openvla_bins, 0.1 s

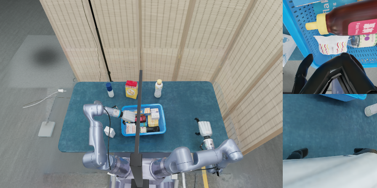R 404 241 1197, -40 9 91, -1 -100 9, 91, tips -17 76 135, -24 152 141, -29 79 91, -40 82 72, -55 80 61. L -91 237 1284, -3 82 58, 100 5 -3, 75, tips 18 82 130, 34 144 140, 32 78 86, 43 81 68, 57 78 58. Camera 1325, -1 -56 -83

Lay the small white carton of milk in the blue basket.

128 128 128 128 128 128 238 128 128 128 128 128 128 128 128 128 128 128 128 128 128 128 118 126 125 142 134 129 214 128 128 128 128 128 128 128 128 128 128 128 128 128 128 128
